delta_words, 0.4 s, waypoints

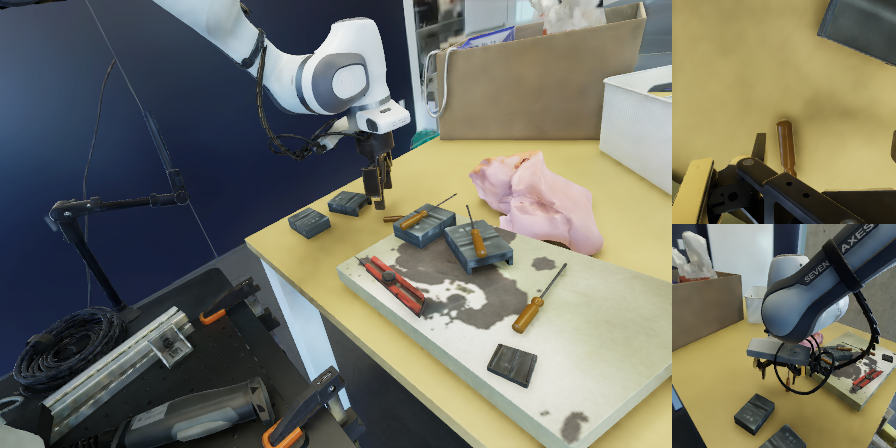R 34 333 655, 0 100 2, 30 -2 95, 87. Camera 377, -11 49 86, 97 22 0

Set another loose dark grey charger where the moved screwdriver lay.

R left 79 up 3 away 66 tipnear 2 cw 20 open 1
